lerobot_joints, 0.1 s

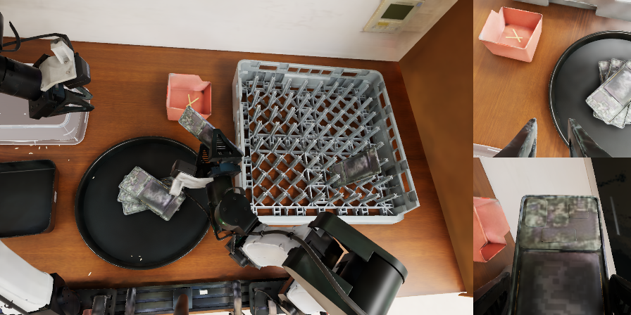R joints 47 94 19 79 36 -76, 323 -48 200, 98 19 6, 0 -31 95, 73. L joints 11 108 105 -81 41 83, 385 206 241, 19 -63 -75, -97 -25 -3, 25. Camera 48 -12 760, 39 -15 -91, -3 -99 15
{"right_j1.pos": 46.8, "right_j2.pos": 93.9, "right_j3.pos": 18.6, "right_j4.pos": 79.1, "right_j5.pos": 36.2, "right_j6.pos": -75.8, "right_grip.pos": 78, "left_j1.pos": 10.8, "left_j2.pos": 107.8, "left_j3.pos": 105.0, "left_j4.pos": -80.7, "left_j5.pos": 40.9, "left_j6.pos": 83.3, "left_grip.pos": 26}

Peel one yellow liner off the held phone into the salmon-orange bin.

{"right_j1.pos": 46.6, "right_j2.pos": 95.1, "right_j3.pos": 18.3, "right_j4.pos": 78.8, "right_j5.pos": 33.5, "right_j6.pos": -116.5, "right_grip.pos": 57, "left_j1.pos": 10.8, "left_j2.pos": 107.8, "left_j3.pos": 105.0, "left_j4.pos": -80.7, "left_j5.pos": 40.9, "left_j6.pos": 83.3, "left_grip.pos": 27}
